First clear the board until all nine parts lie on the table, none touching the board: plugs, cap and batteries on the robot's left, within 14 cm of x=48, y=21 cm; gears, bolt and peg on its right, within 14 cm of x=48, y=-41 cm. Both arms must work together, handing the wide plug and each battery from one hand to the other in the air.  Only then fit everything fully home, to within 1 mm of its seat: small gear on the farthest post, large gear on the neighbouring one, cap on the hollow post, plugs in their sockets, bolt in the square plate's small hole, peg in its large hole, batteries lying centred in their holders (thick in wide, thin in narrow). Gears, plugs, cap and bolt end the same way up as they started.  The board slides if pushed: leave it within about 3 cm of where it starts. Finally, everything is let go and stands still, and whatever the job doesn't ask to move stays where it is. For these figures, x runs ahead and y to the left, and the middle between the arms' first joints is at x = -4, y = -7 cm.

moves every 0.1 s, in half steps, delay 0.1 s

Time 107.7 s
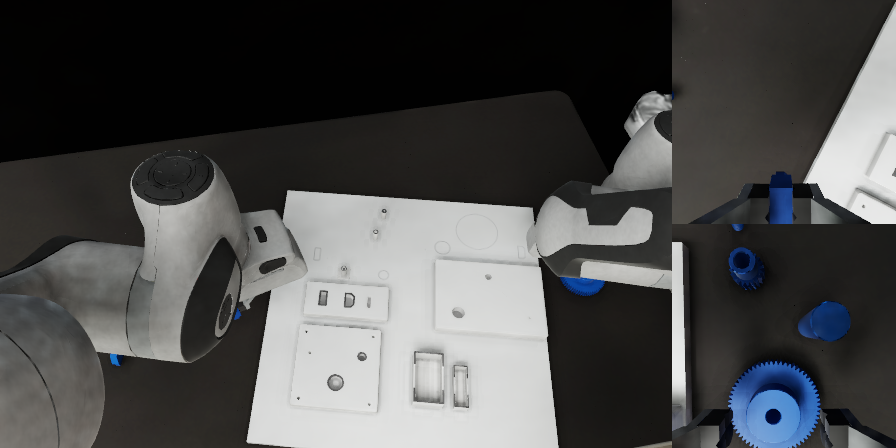C558 R590686347502600500600499491049e573560259 L470675327503600503594497535012e451557230

R496510499 L650514553494558507490
R496510499 L630520550495552505490
R496508499 L616524549495546505490
R496508499 L587536543496538507490
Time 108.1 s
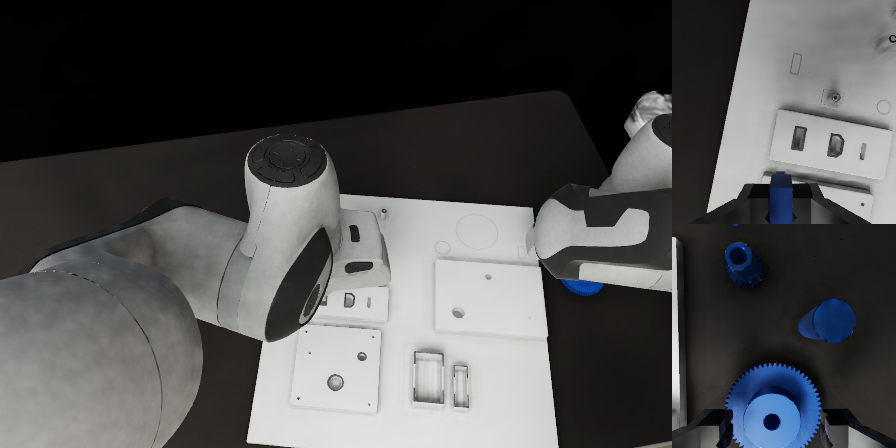C558 R590688347502600500600498491049e573560260 L494675331503600502600497508012e455560237

R496508499 L567546539496532507490
R496506499 L538552531496522507490
R494506499 L519552525497514505490
R494504499 L508540522497508505490
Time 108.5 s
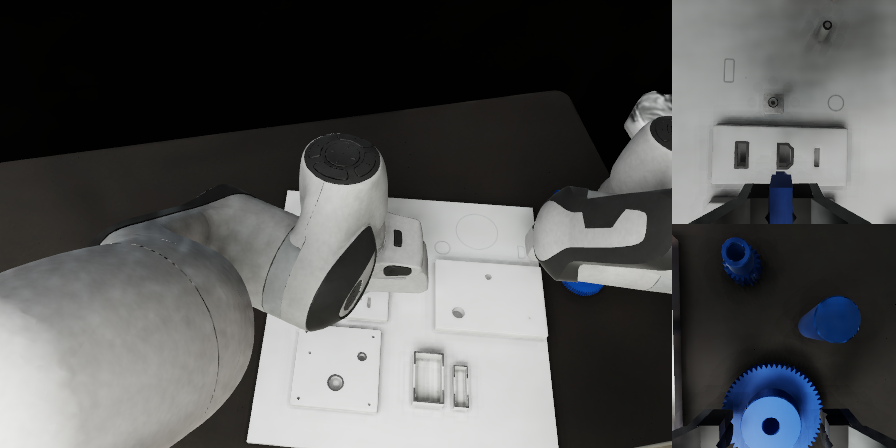C558 R590688347502600500600498491049e573560261 L504679333503600501600497494012e458564243

R494504499 L503528523499506506490
R494502499 L503516523501504504490
R494502499 L501512523503504505490
R494502499 L502510521503504505490
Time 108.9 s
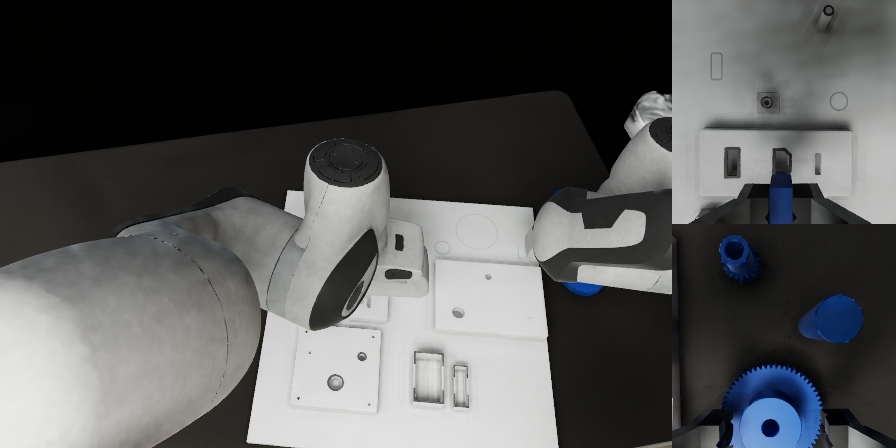C558 R590689347502600500600498491049e573561261 L504682333503600499600497493012e458566246

R494502499 L500512518501504504490
R494502499 L501512516
R494502499 L501510513
R497500497 L500508508
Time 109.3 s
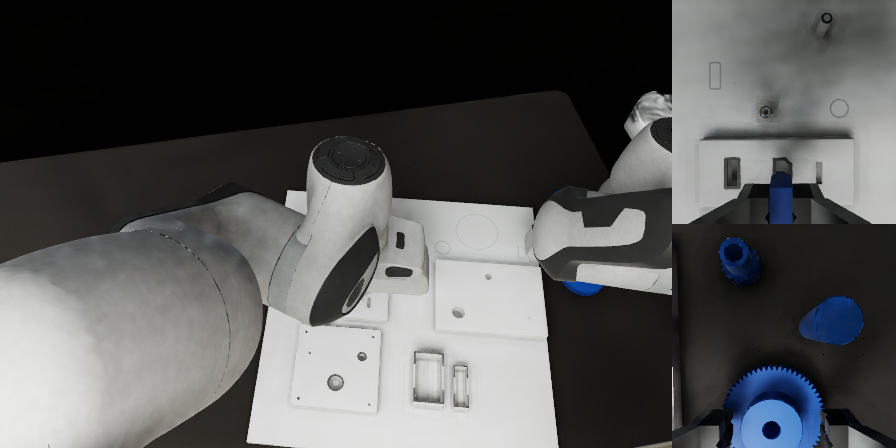C558 R590689347501600501600499490049e573561261 L504683335501600500600499491012e458567247

hold
hold
L501496496
L499494496
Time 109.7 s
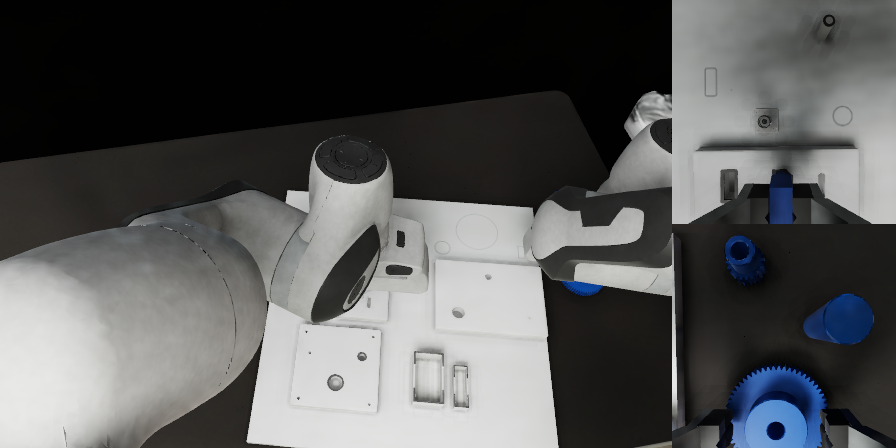C558 R589689347500600501600500491049e573561261 L504684336501600500600499490012e459568249

L497496495
L497496495
L497496495
L497496493
L499496496
L499494496
L499494496
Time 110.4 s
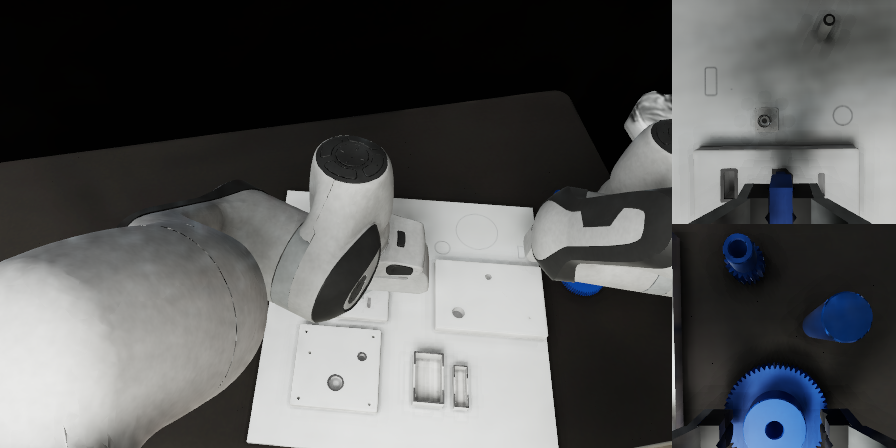C558 R589689347500600501600500491049e573561261 L504684336501600500600499491012e459568248

L499496496
L499498496
hold
L501502496
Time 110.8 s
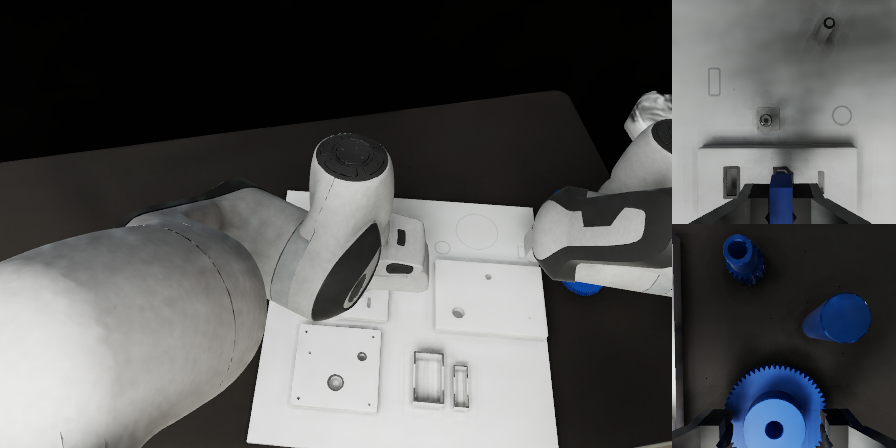C558 R589689347500600501600500491049e574561261 L504684336501600500600499491012e459567248

L501502496
L499502496
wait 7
L502504500
L502506500
L502508500
L502508502
L502508502
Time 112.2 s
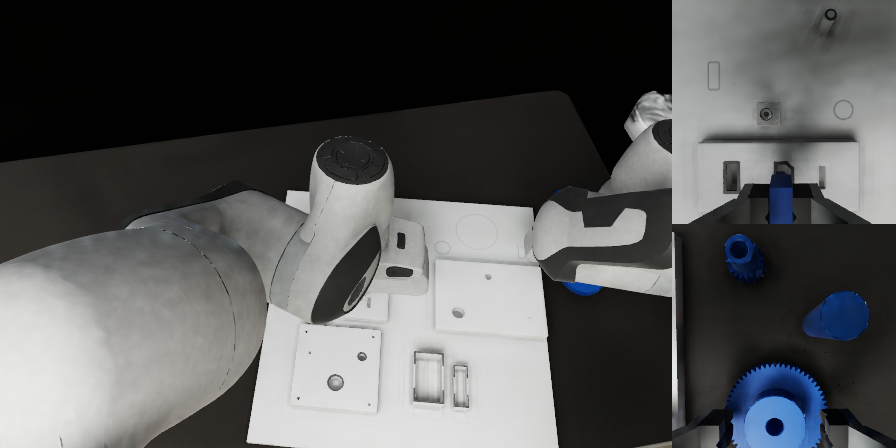C558 R589689347500600501600500491049e574561261 L504684335500600499600500491012e459567248

L503506503
L503506505
L503506505
L503508505
L503508505
L503508505
L503508505
L503508505
L503508505
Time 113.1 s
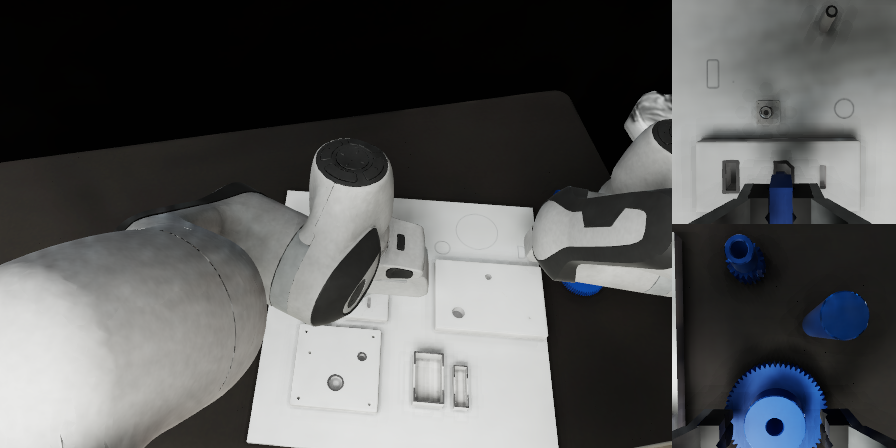C558 R589689347500600501600500491049e574561261 L504684335500600500600500491012e459567248

L501510504
L501508504
L501506506500498502490
L501504506
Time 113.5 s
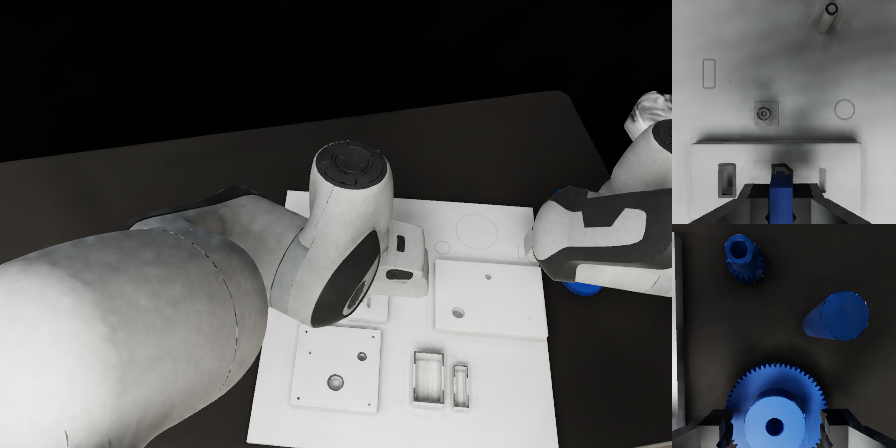C558 R589689347500600501600500491049e574561261 L504685335501600500600499491012e459568248

L502504509500502502490
L502506509500506502490
L502506511500502502490
L504506511500498502490
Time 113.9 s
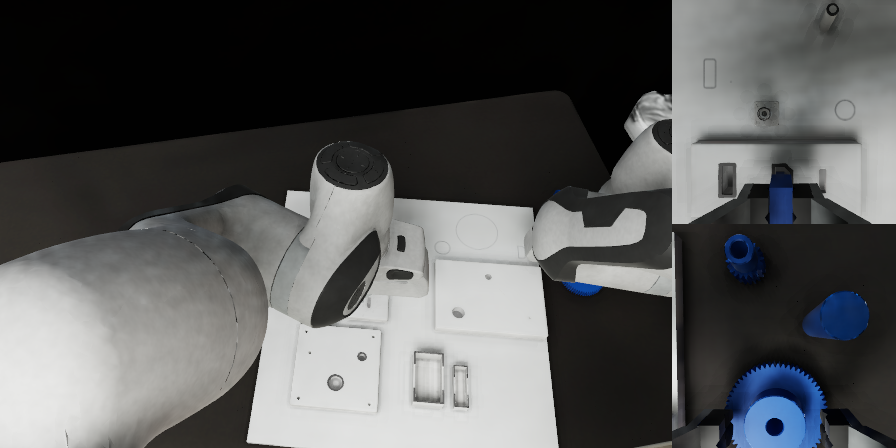C558 R589689347500600501600500491049e574561261 L504685335501600500600499492012e459568248

L502508511500502500490
L502508509500506500490
L501508506500504500490
L500510502
L500510502
L500510502
L500510502
L500510502
L500510502
L500510502
L500510502
L500510502
L499508504500500500490
L499506506500498500490
L500506508500502500490
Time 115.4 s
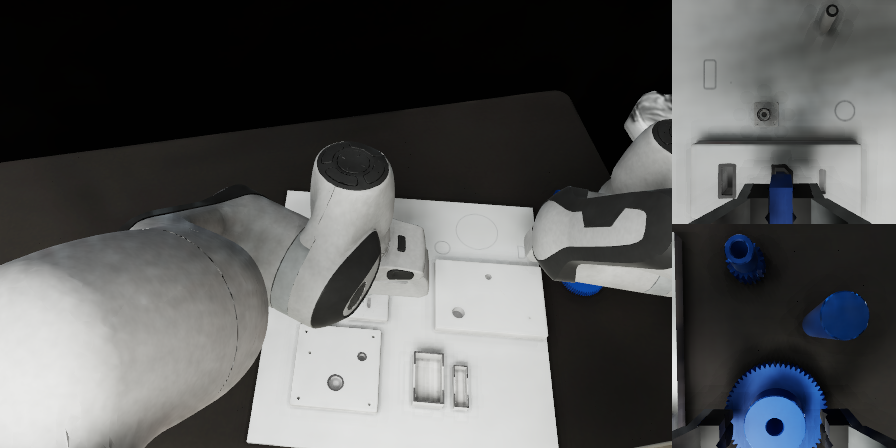C558 R589689347500600501600500491049e574561261 L504685335501600500600499492012e459568248

L500502508500506502490
L500496508500502502490
L500490510500498502490
L500488510500500502490
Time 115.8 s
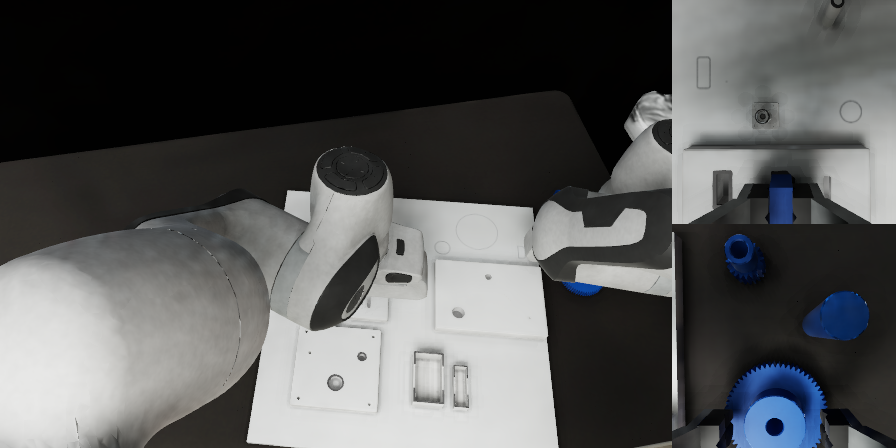C558 R589689347500600501600500491049e574561261 L504687335500600500600500491012e459569250

L502488511500504502490
L501490506
L500490502500500500490
L500490502
L500490502
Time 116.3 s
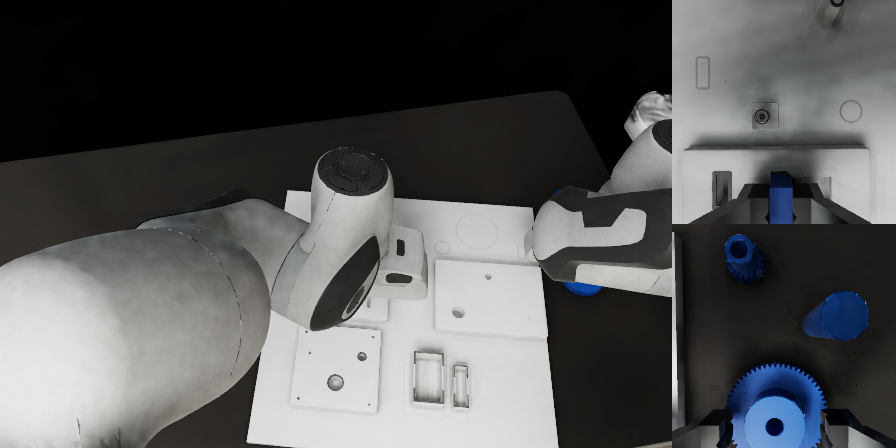C558 R589689347500600501600500491049e574561261 L504687336500600501600500491012e459569249

L500490502
L500490502
L500490502
L500490502
L500490502
L500490502
L500490500
L500492500
L500492500
L500492500
L500492500
L500496500
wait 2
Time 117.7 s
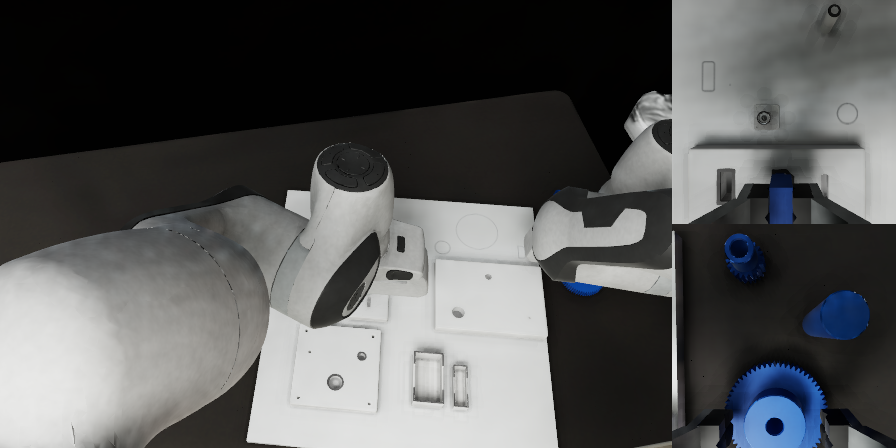C558 R589689347500600501600500491049e574561261 L504686336500600501600500491012e459568249

hold
L500504498
L500504498
L500504498
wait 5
L500506498
L500510498
L500514498
L500516498
L500516500
L500516500
L500514500
L500514500
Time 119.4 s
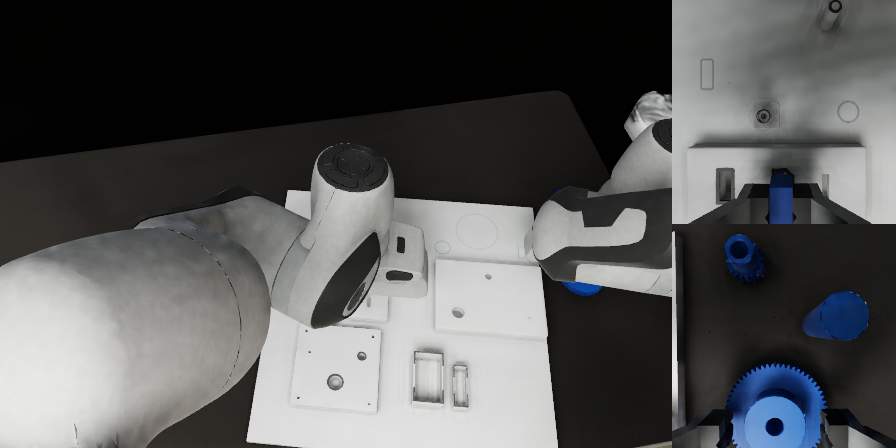C558 R589689347500600501600500491049e574561261 L504686336500600500600500491012e459568249

L500512498
L500512498
L500510498
L500510498
L500508498
L500506498
hold
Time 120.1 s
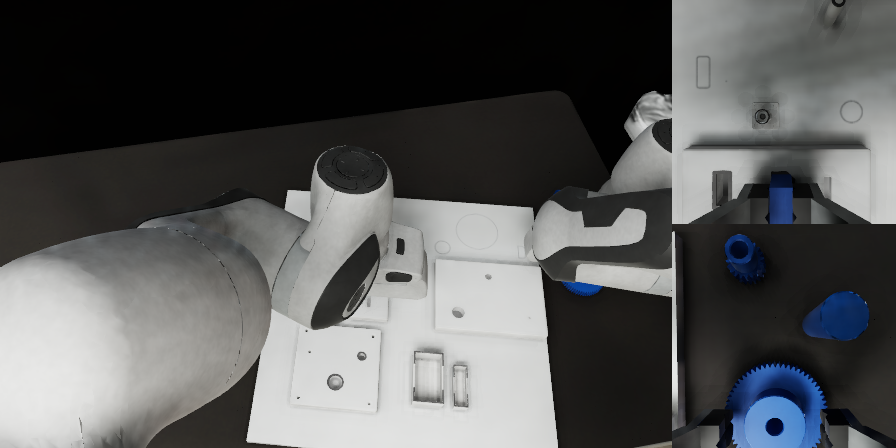C558 R589689347500600501600500491049e574561261 L504687336500600500600500491012e459569250

L501500496
hold
L500500498500496500490
L501500496500500500490
L500500498500504500490
L500504498
L500506498500500500490
L500504498
hold
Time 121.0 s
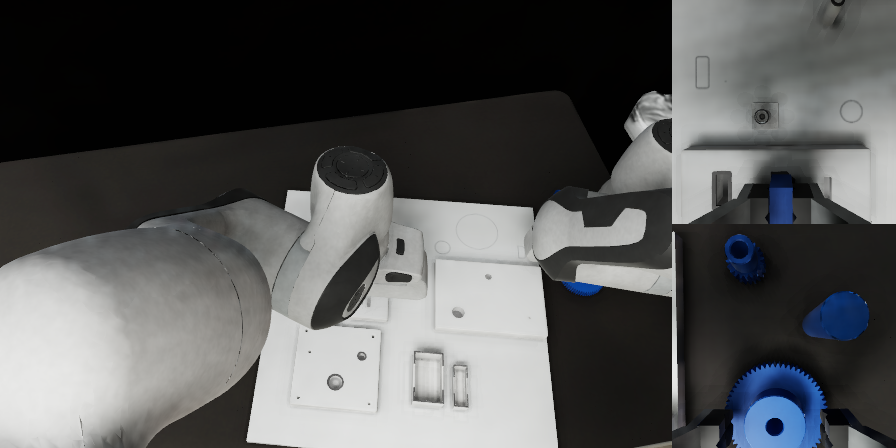C558 R589689347500600501600500491049e574561261 L504688336500600500600500491012e459569250

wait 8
R500500500500500500460 L500502498500500500514
R500500500500500500460 L500500498500500500513
R500502500500500500467 L500500498500500500513
R500502500500500500468 L502494502
